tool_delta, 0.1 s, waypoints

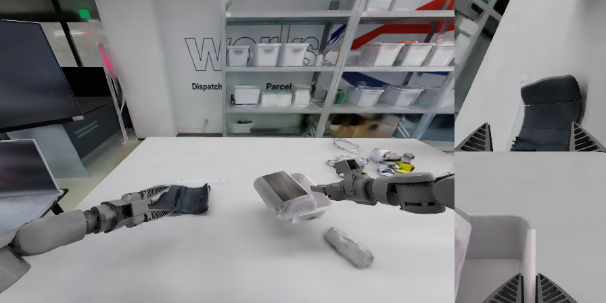R 372 483 524, -16 65 74, 98 0 21, 12. L -229 477 455, 48 47 75, 26 74 -63, 80. Base. Camera 639, 0 50 86, 100 0 0

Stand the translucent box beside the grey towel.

R508485509497500502488 L502502501500500501502 B500499500
